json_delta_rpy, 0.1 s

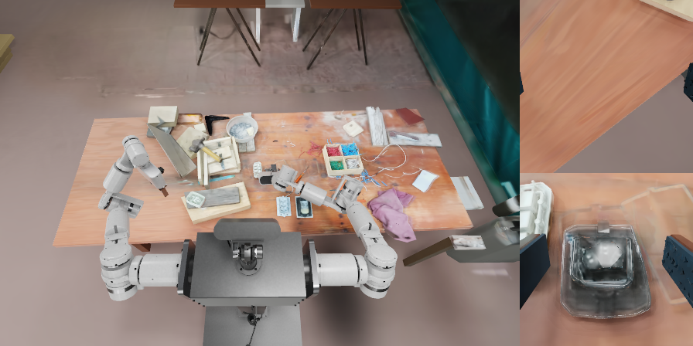R 595 -106 63, 69 5 -72, 8 -100 0, 66. L 408 426 227, -6 -2 -100, -66 -75 6, 94. Camera -165 -22 1336, 51 -1 -86, -1 -100 1

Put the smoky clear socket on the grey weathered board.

{"right": {"position": {"x": 1.8, "y": -0.3, "z": -4.1}, "grip": 0.70}}
